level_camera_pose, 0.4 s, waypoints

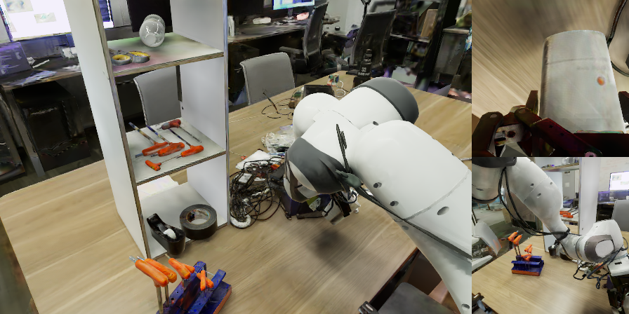R 362 753 863, 42 90 9, -22 0 98, 78. Camera 836, 0 53 85, 100 0 0
R591688466542590509478500598078

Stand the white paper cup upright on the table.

R589688464544589509479501598078
